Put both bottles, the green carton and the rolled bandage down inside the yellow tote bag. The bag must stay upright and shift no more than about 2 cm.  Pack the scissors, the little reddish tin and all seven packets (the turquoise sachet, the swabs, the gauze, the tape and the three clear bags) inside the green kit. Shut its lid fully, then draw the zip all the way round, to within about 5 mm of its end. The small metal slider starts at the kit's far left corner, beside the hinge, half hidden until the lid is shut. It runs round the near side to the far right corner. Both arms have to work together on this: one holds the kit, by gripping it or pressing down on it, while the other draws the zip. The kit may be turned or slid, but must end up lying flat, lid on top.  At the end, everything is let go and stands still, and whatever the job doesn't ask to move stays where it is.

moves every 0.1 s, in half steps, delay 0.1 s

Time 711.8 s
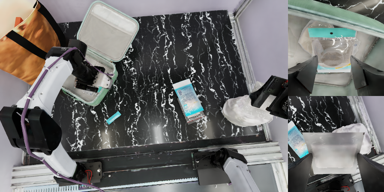C577 R599624281520575563595501469085 L437677309524597494473500404061

L496536504
L496534502
L494530501496498498527
L494530499496498498527
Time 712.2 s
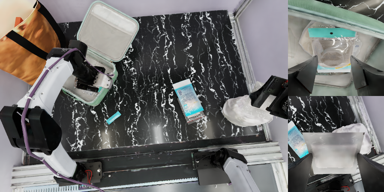C577 R599624281520575563595501469085 L437678310524597495473501404061

L494530497494498497525
L494528497494498497500
L496524500
L500522498
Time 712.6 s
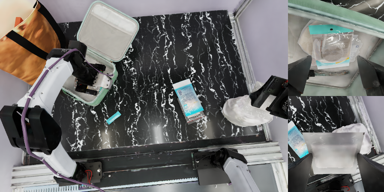C577 R599624281520575563595501469085 L436679310524597495474501403086

L502514498
L504506498
hold
hold
